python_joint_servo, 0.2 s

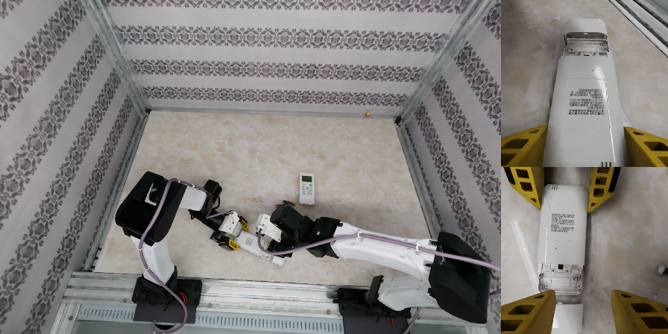R joints 62 83 46 -24 -2 -10, 156 -8 74, 20 43 -88, 94 -32 6, 42. L joints -20 107 40 -28 59 96, 172 95 12, -33 -78 -53, -92 38 1, 53. Camera -88 45 872, 53 3 -85, 5 -100 -1
right.servo_j([1.080, 1.456, 0.796, -0.413, -0.032, -0.170])
right.gripper.move(0.042)
left.servo_j([-0.348, 1.864, 0.695, -0.488, 1.022, 1.674])
left.gripper.move(0.053)

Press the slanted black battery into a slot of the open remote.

right.servo_j([1.021, 1.603, 1.024, -0.676, -0.019, -0.369])
right.gripper.move(0.031)
left.servo_j([-0.345, 1.868, 0.710, -0.501, 0.986, 1.673])
left.gripper.move(0.038)
